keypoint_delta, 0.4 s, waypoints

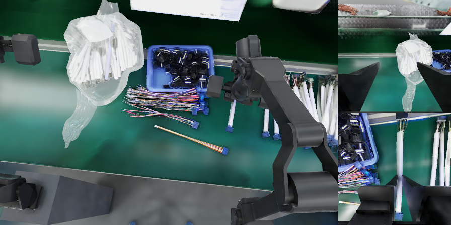R 202 666 303, 4 98 19, 97 0 -23, 7. L -369 467 365, 10 67 74, 99 -1 -12, 86. Camera 738, 0 93 36, 100 0 0

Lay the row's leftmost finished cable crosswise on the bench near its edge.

R500472499505501501496501503 L500500500504500500496500501
